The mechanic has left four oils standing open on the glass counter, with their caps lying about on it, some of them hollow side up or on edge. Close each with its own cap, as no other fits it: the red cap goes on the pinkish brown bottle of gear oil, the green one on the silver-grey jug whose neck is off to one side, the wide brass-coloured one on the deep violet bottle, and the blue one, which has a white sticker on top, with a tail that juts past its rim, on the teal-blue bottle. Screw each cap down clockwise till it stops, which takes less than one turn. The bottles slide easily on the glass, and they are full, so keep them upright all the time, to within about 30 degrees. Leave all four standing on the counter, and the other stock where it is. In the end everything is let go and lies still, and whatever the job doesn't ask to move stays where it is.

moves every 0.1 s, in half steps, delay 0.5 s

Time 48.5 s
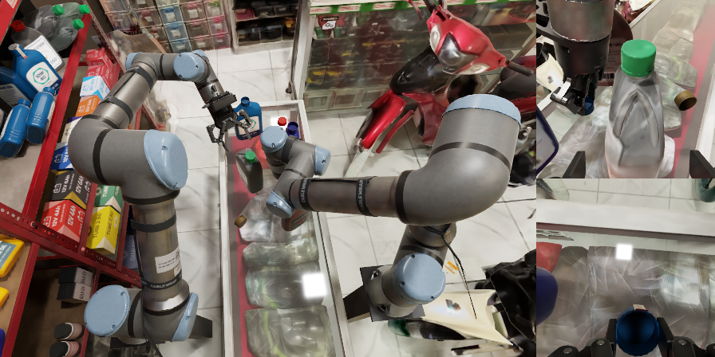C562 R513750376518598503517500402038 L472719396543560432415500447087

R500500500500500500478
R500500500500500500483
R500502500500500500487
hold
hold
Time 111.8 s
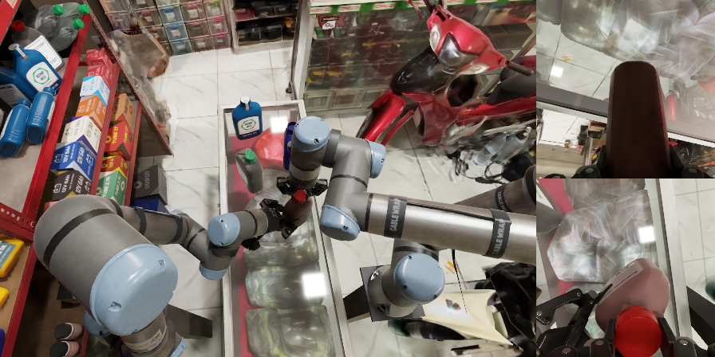C562 R518710346500600500599500488039 L514737343560569540445500583050

hold
hold
hold
hold
hold
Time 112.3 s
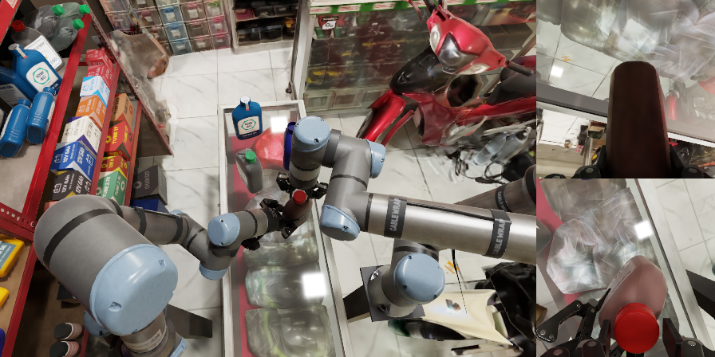C562 R518710346500600500596500471047 L514737343560569540445500583050

R500500500500498500460
R499500502500500500460
R499500502500500500460
R499498502
R500498500500548500463
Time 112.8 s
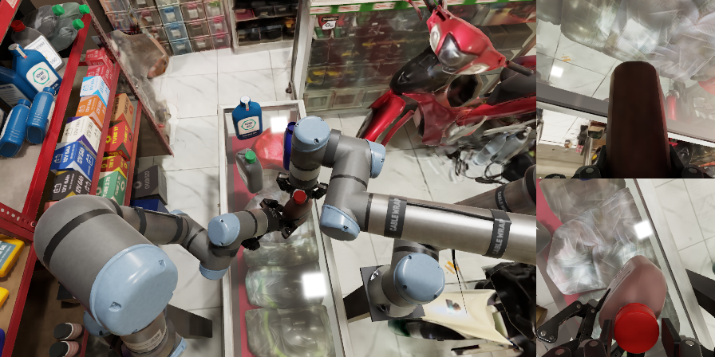C562 R518710346500600500596500471046 L514737343560569540445500583050

R500498500500594500463
R500498500500638500463
R500498500500668500490
R500498500500682500490
R500498500500692500490
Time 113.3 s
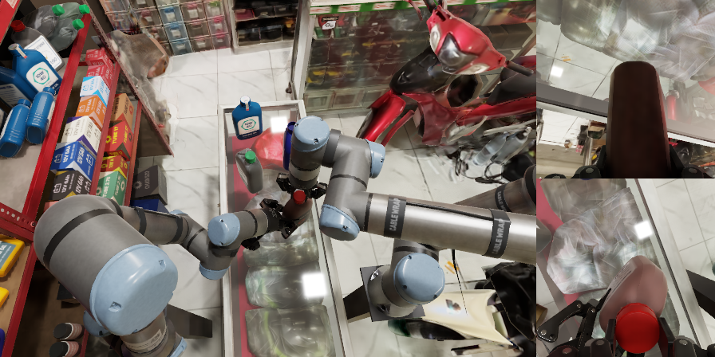C562 R518710346500600500596500471038 L514737343560569540445500583050

R499498502500698500490
R499500502502704501461
R499500502502676501461
R500500500500648500462
R500500500500606500490
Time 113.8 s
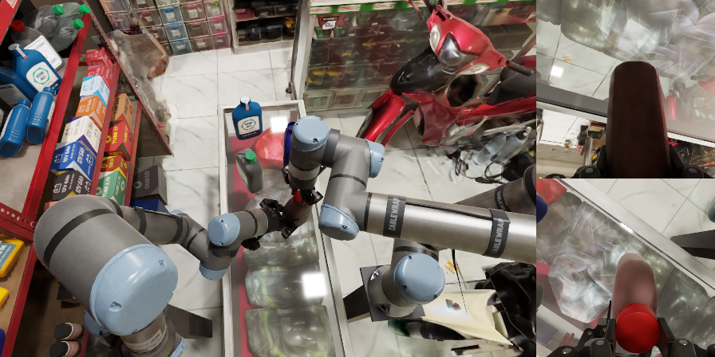C562 R518709346501600500558500418039 L514737343560569540445500583050

R500500500500568500490
R503502499500536500490
R503502499500518500490
R503502499500510500490
hold
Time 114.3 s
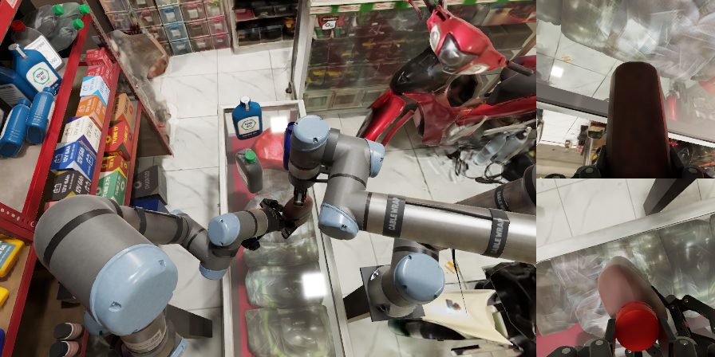C562 R517709346500600500476500403039 L514737343560569540445500583050

hold
hold
hold
hold
hold
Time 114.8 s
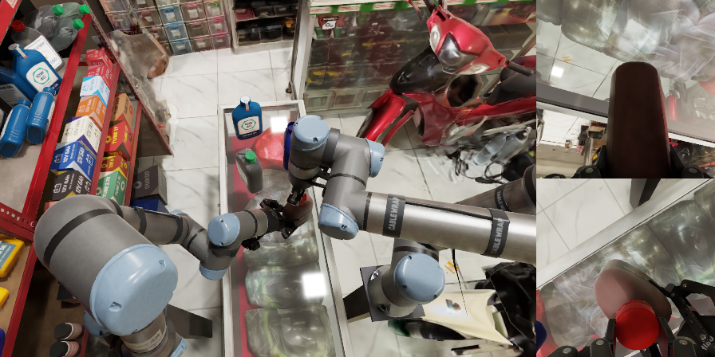C562 R517709346500600500456500410038 L514737343560569540445500583050

R501500498500498500526 L499500502500500500537
R501500498500498500526 L499500502500500500537
R500500500500498500526 L499500502500500500537
R500500500500498500526 L499500502500500500537
R500492500500498500540 L491492496500500500536
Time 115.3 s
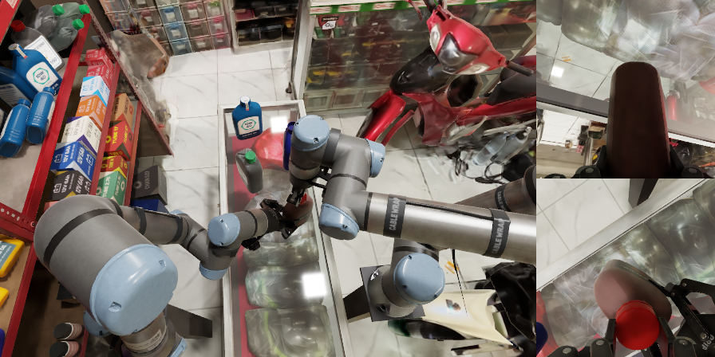C562 R517709346500600500454500411038 L514737343560569540445500583050

R500482500500498500531 L484482491500500500520
R500472500500500500524 L476476485
R500464500500500500524 L471470481
R498466499500500500512 L473472481
R497464501 L471470481
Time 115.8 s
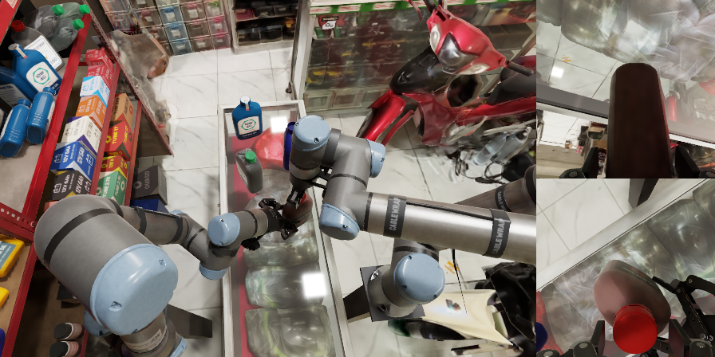C562 R518709346500600500454500411061 L514737343560569540445500583076

R497462501 L471470481
R497460501 L470468480
R497460501 L470468480
R500464500 L471472481
R500472500500532500500 L480478487
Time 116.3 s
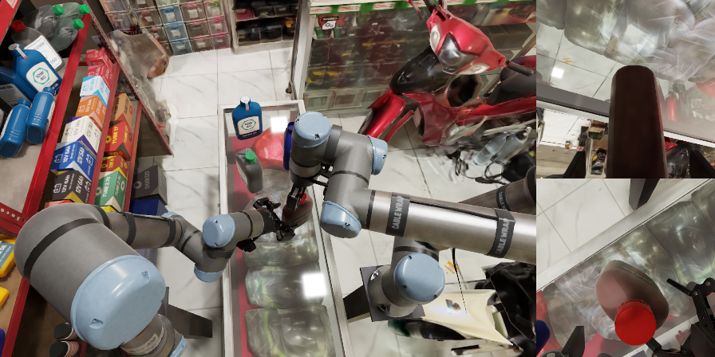C562 R518706346500600500455500411088 L511734341560570539445500583087

R500482500500566500500 L487486490
R497488501500596500500 L494490495
R497494501500616500500 L497494497
R497496501500594500500 L499496497
R499498502500566500500
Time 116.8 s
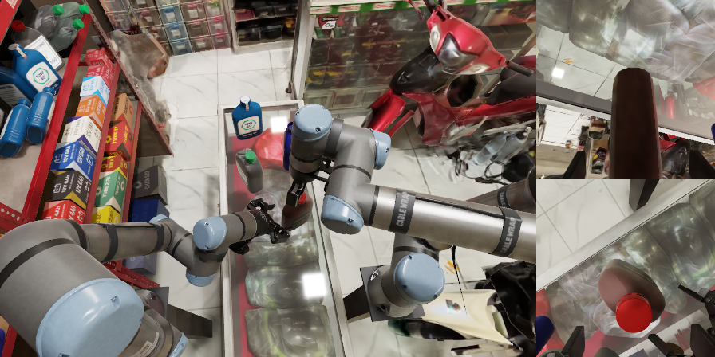C562 R518700346500600500454500411088 L507730338560570539445501583087

R499498502500538500500
R499498502500520500500
R499498502500510500500
hold
hold
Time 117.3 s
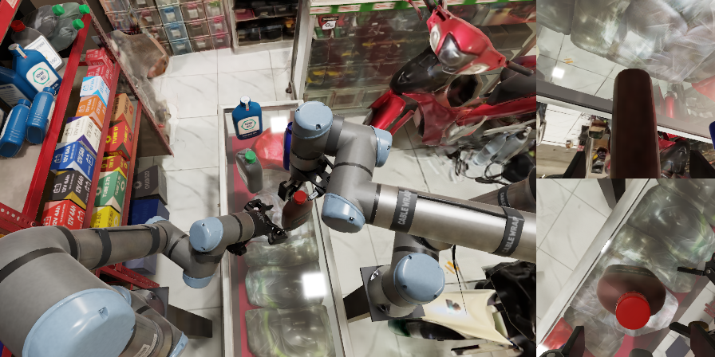C562 R518699346500600500421500439088 L505729337560570539445500583087

hold
hold
hold
hold
L494504504496494500500
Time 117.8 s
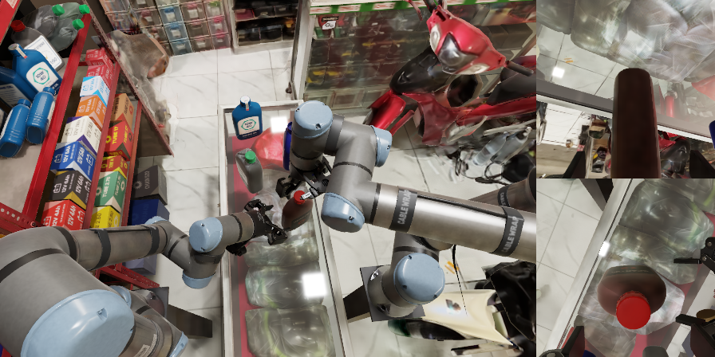C562 R518699346501600500414500450088 L505729337560569540445500583087

L477516507486480502500
L455528513472460503500
L434538514463444505500
L425542515458436505500
L432538511463442505500
L451526507474458504500
L467516505484474502500
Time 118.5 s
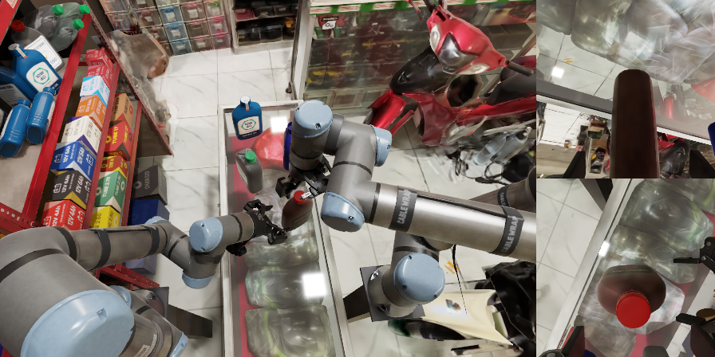C562 R518699346501600500414500450088 L504729337559570540442502582087

L481508503493486501500
L490504502496492500500
L495502502
hold
hold
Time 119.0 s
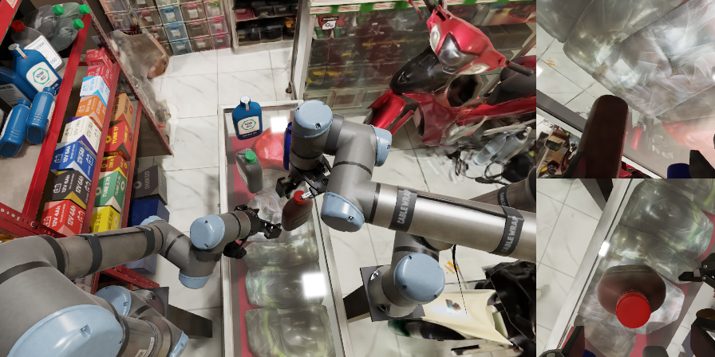C562 R518699346501600500414500449088 L495735339546579540422514561087

hold
hold
hold
hold
L500500500
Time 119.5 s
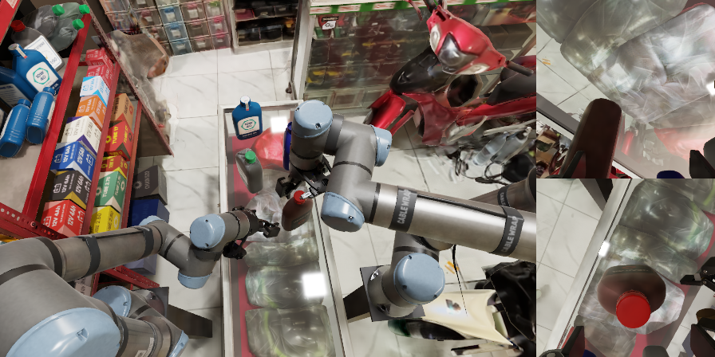C562 R518699346500600500414500450088 L494736339544580540419515557087

L497504501497494501500
L495510502493488501500
L490518502488478503500
L488526503480468504500
L482534505475460506500
L478538505473450507500
L472540505472442509500
L467542505471434511500
L463540505472428514500
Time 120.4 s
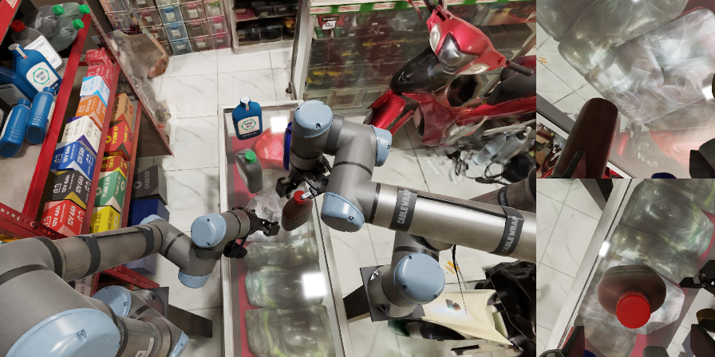C562 R518699346501600500414500450088 L493736340542581540417516553087

L459538503473424516500
L455534502477420518500
L453528501483418519500
L452522500487418520500
L452514500493418521500
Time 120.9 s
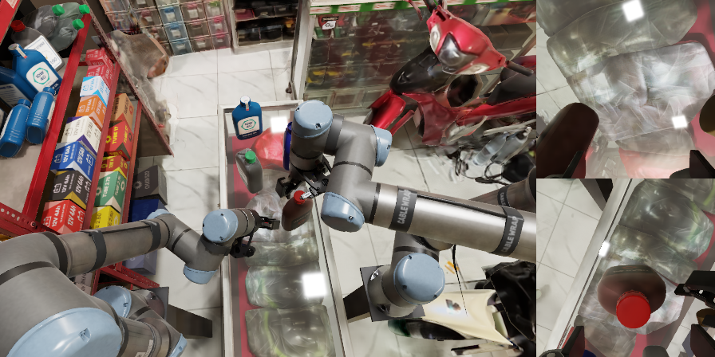C562 R518699346501600500414500450088 L489742341528588538405518526087

L452508500499420522500
L452502500503424523500
L454496499507428523500
L458490501511434520500
L462486501513440519500
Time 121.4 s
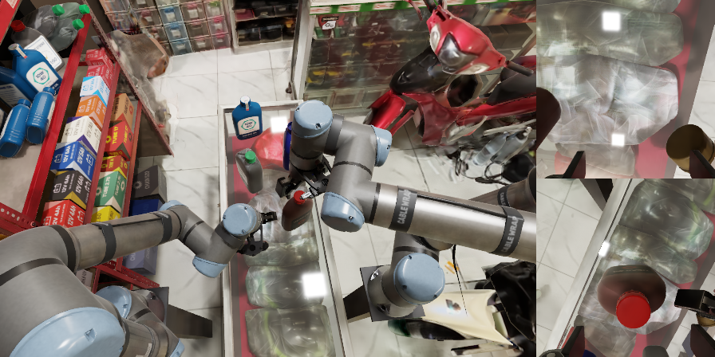C562 R518699346501600500414500450088 L483746342504594534402511483087

L467482500516446518500
L472482503517454516500
L477482503516462514500
L482486501513470510500
L487490501509478509500
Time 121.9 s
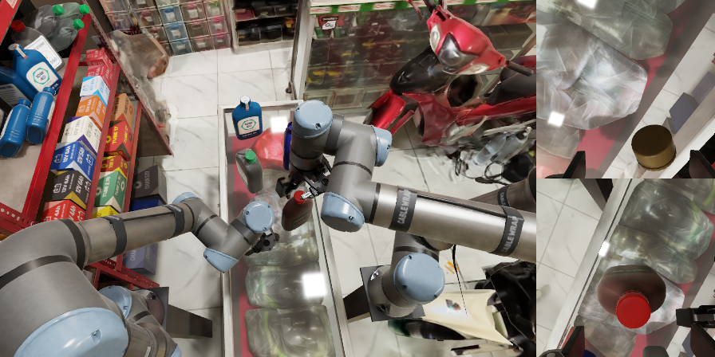C562 R518699346501600500414500450088 L476746342481593532415501447087

L492494499506486505500
L496498498503492503500
hold
hold
hold
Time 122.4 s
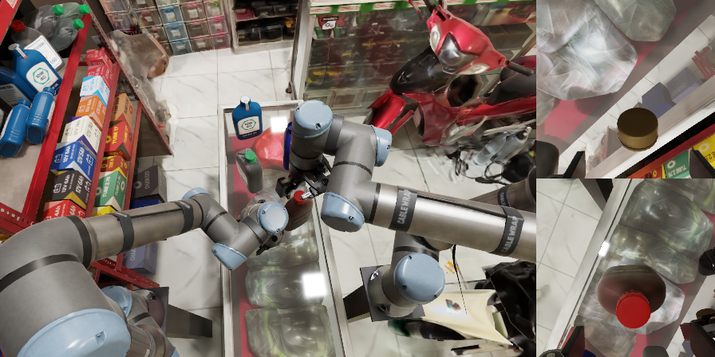C562 R518699346501600500414500450088 L472743343466588533430500429087

hold
hold
hold
hold
hold
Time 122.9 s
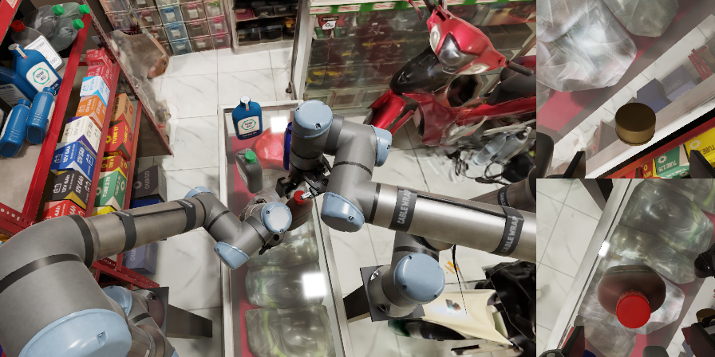C562 R518699346501600500414500450088 L471743343463587533434500425087

L503510499500504500476
L503520497500506500476
L501532498500506500476
L498540499
L495542502500502500485
L494542504
L494540504
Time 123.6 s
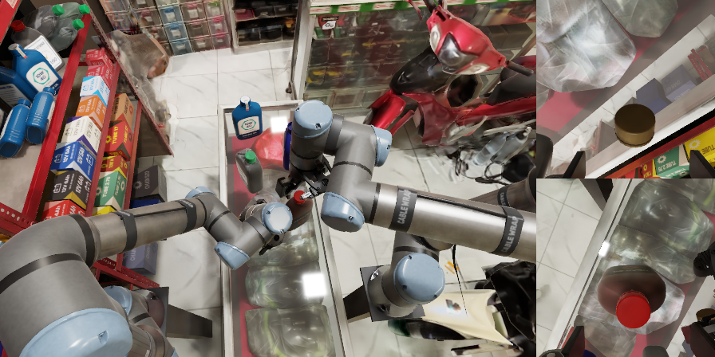C562 R518699346500600500414500450088 L471743343463587533433500425087

L494530504
L494528504
L494524504
L494520504500500500460
L495514502500500500460
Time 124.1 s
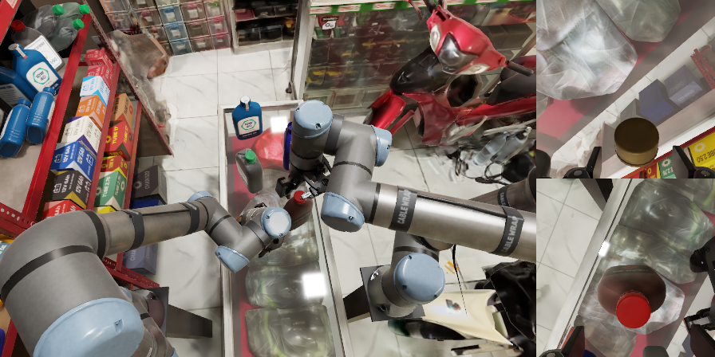C562 R518699346500600500414500450088 L471749343464587534432500427063

L496508500500500500460
L497504501
L497502501500500500460
L497502501500500500460
L498490499500500500460
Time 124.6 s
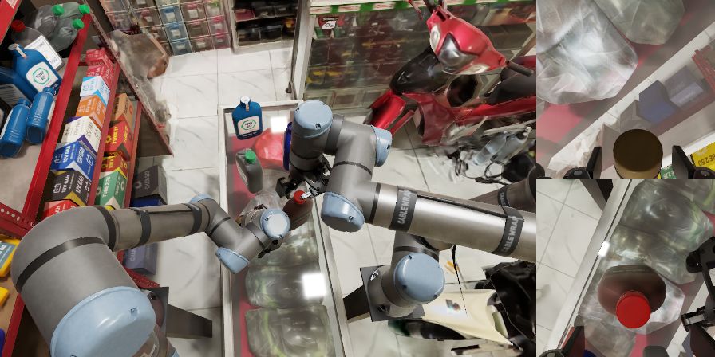C562 R518699346500600500414500450088 L471752343464587534432500427063

L498478499500500500460
L499466497
L500454500
L504448502
L504458502
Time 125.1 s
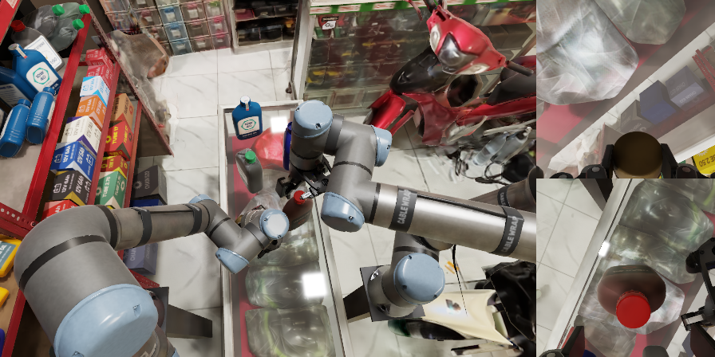C562 R518699346500600500414500450088 L470753343464587534432500427043

L504470502
L504480502
L504488502
L504492502
L502496501
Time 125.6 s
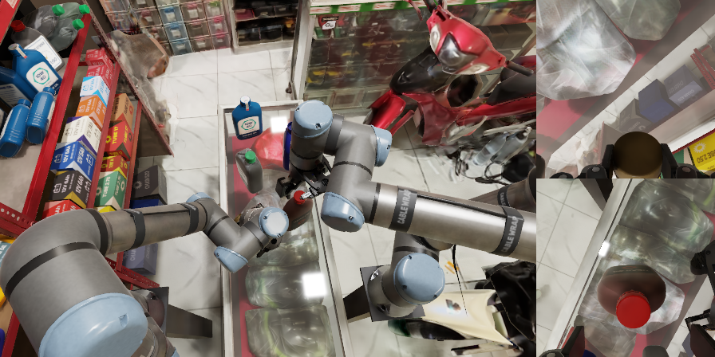C562 R518699346500600500414500450088 L470749343463587534432500427043

hold
hold
hold
hold
hold
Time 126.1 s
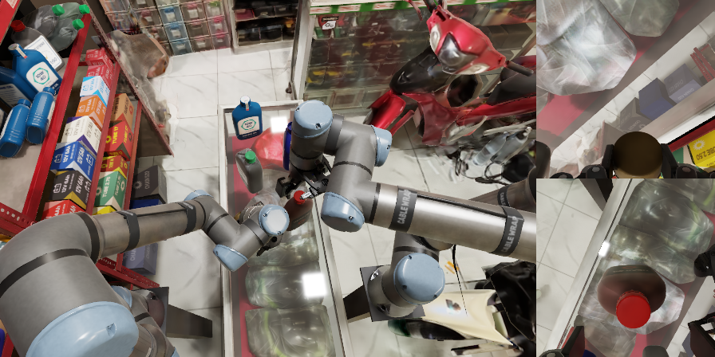C562 R518699346500600500414500450088 L470746343464587534432500427043

L498504499
L498504499
L498504499
hold
hold
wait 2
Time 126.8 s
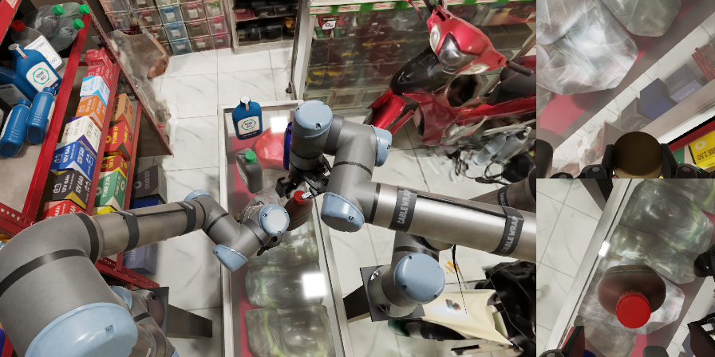C562 R518699346500600500414500450088 L470746343464587534432501427043

hold
L491492491497498501490
L465478467488496497490
L434462433479494493490
L407452399470492489490
L399452382466492487490
L412460393470492489490
L438474419480496491490
L463484451487496494490
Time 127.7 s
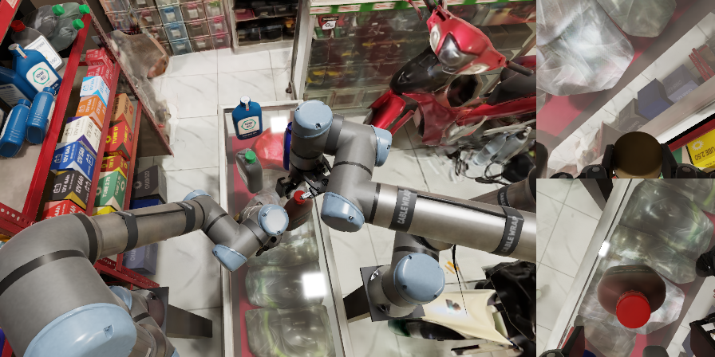C562 R518699346500600500414500450088 L469745342464587532432499427043

L480492471495498498490
L491496487
L496498494
hold
hold
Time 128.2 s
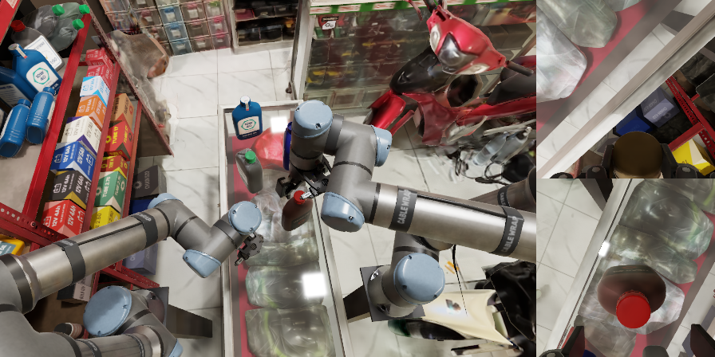C562 R518699346501600500414500450088 L456739328468593518435492425043

hold
hold
L503496499496500498490
L508490497489500495490
L518476495479498488490
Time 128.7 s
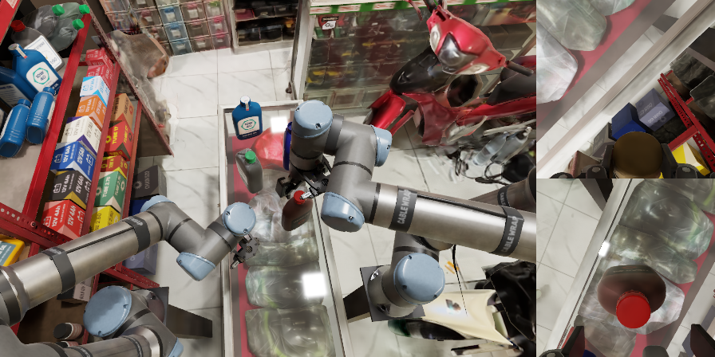C562 R518699346501600500414500450088 L454739325468593516435491425043

L530456492469496482490
L541434486457492474490
L552406482448490465490
L562374475441486456490
L568342471438484448490
L573312469437480439490
L577288471442478434490
L578270473448474431490
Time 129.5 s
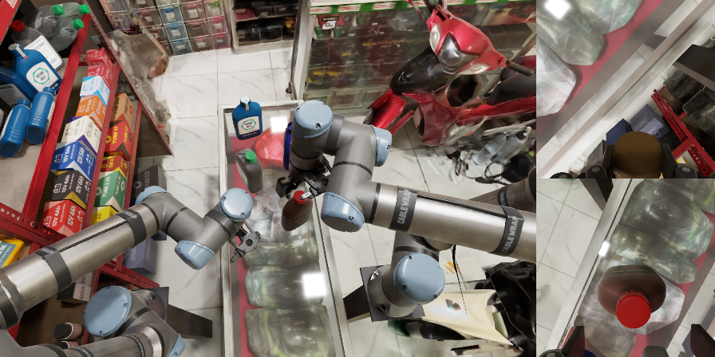C562 R518699346501600500414500450088 L457734323474597503436485425043

L576264477455474429490
L569268483462472433490
L562286488471474439490
L551316494477476448490
L537360497485482460490
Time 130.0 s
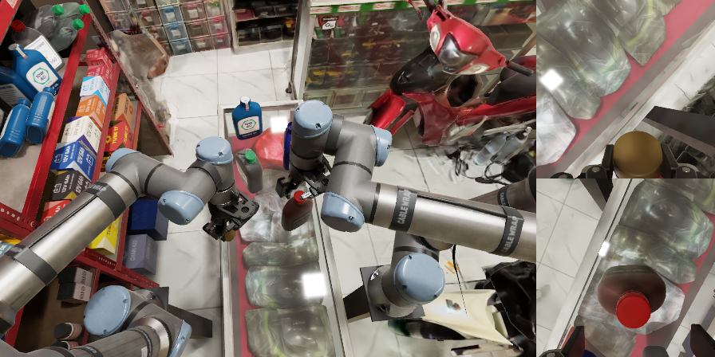C562 R518699346501600500414500450088 L466714319498596474437478425043

L524408500492488474490
L513446501496492485490
L505472502499496493490
L503486503
L501494503
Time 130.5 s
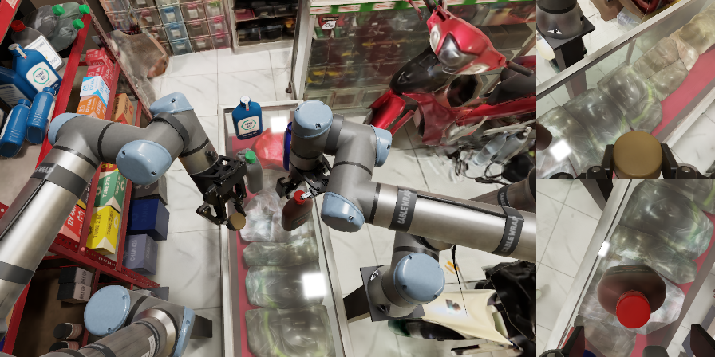C562 R518699346501600500414500450088 L477679316537582456441484421043

L501496503
hold
hold
hold
L504500511
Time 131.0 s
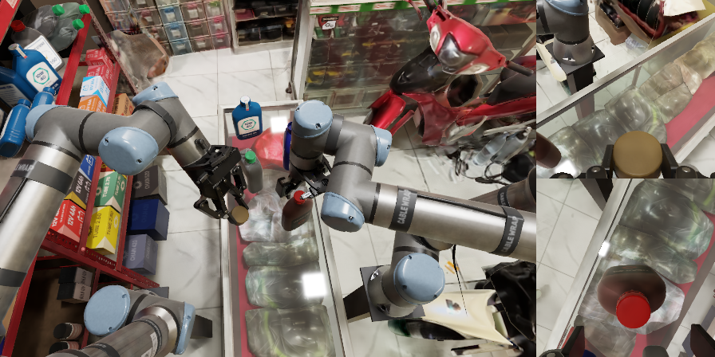C562 R518699346501600500414500450088 L479670316545577455443486419043

L513496539498498495490
L529494583498496490490
L543494638496494485490
L558498693494492480490
L566510744494488475490
L554512702494490480490
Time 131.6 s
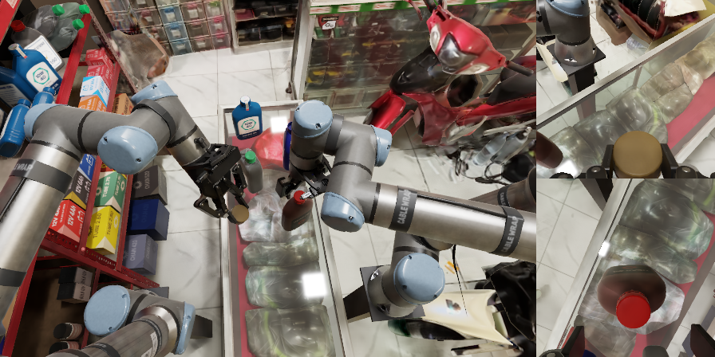C562 R518699346501600500414500450088 L479669316546577456443487419043

L554530730494488475490
L553550754494488473490
L541546707496490479490
L539566735495488476490
L535588748496486474490
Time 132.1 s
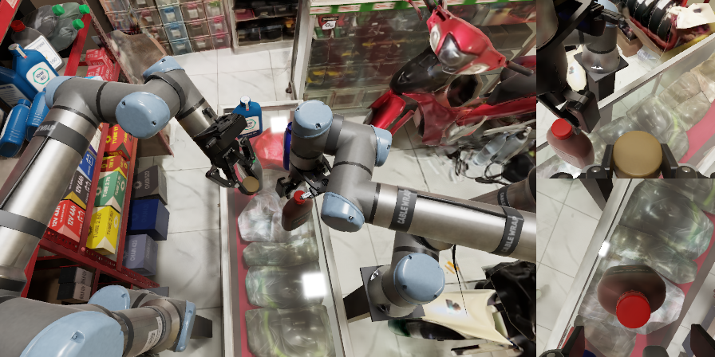C562 R518699346501600500414500450088 L486668338553572456445489417043

L527576699496488479490
L523594712496486479490
L517606707496486479490
L514616704496486479490
L508612681498488479490
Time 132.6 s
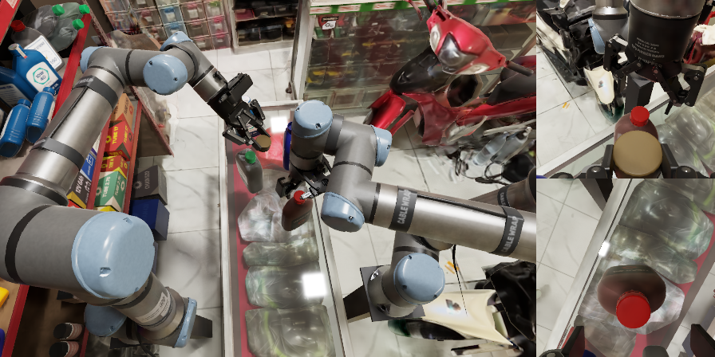C562 R518699346501600500414500450088 L493674372564563457449494414043

L505594640498490484490
L503566591500494489490
L500540553501496494490
L501522527
L501512513
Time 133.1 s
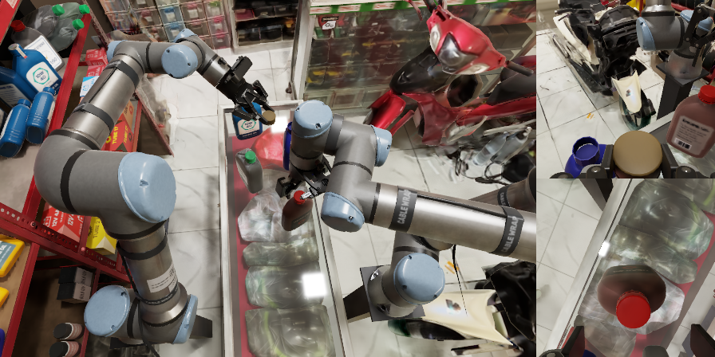C562 R518699346501600500414500450088 L497688405574555461455498411043

L499508506
L499506502
L500504500
hold
hold
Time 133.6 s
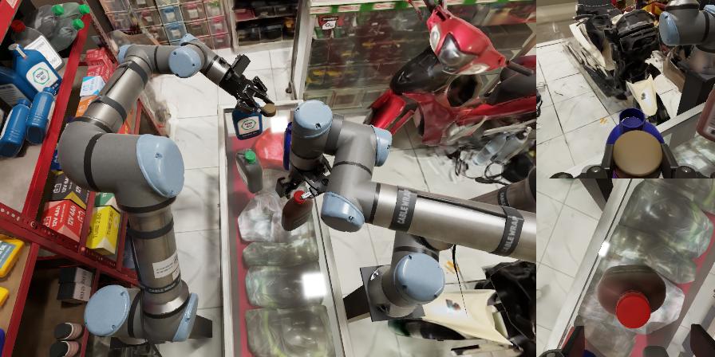C562 R518699346501600500414500450088 L497697419579550464458500409043

hold
R495506511504504500500
R486526546515516500500
R473552595530534501500
R464578648548552502500
R462596696562570504500
R470604723574582507500
R482600731579588514500
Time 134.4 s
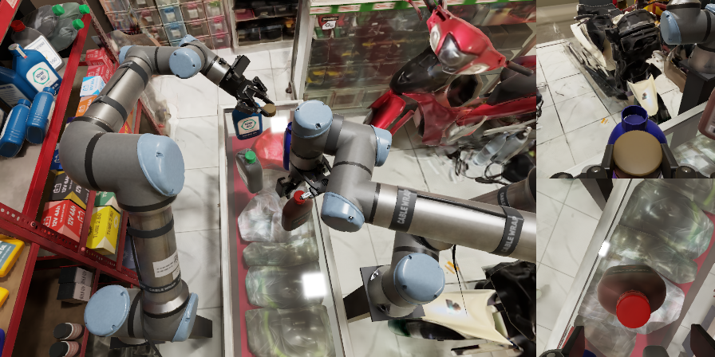C562 R517699346500600500413501450088 L497698419579550464458501409043

R496586720580586518500
R508568688572576519500
R513548642556560516500
R514530592538540513500
R511516553523524508500
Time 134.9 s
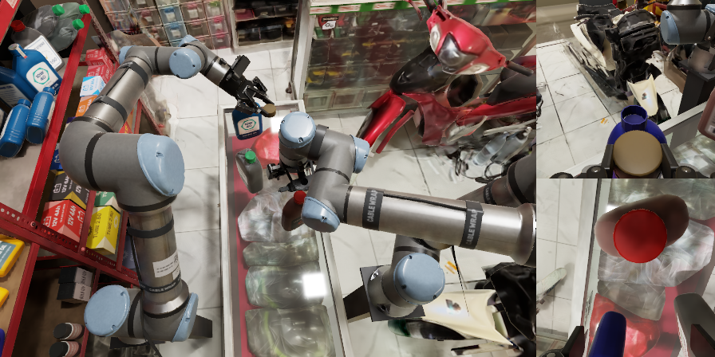C562 R512710369503597525403509477088 L497698419579550464458500409043

R507508527512512503500
R505504513505506502500
R504502506
R503502503
hold
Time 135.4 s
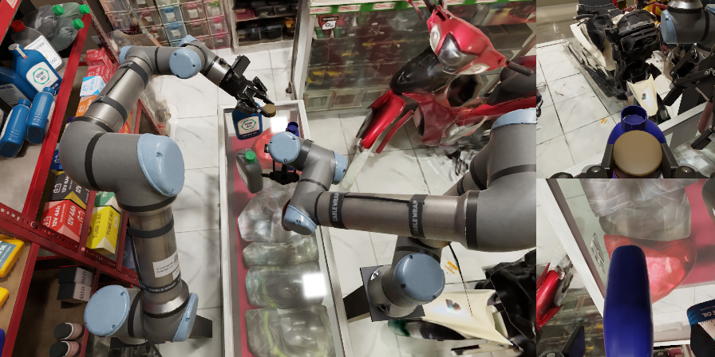C562 R512720395510584554401502515088 L497698419579550464458500409043

hold
hold
hold
hold
R500506500 L511502496
